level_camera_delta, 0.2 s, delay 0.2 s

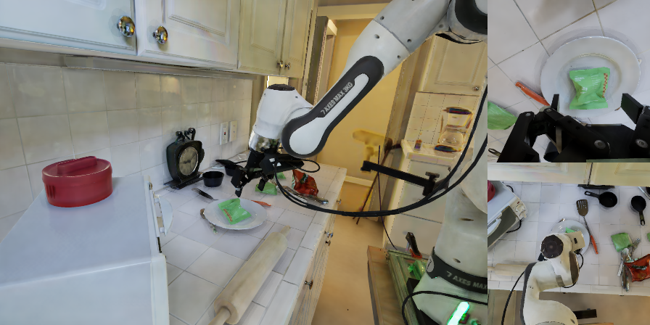R 38 340 759, -16 96 23, -80 1 -60, 86. Camera 448, 2 30 95, 100 -6 0

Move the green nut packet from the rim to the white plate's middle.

R498501498499499500500
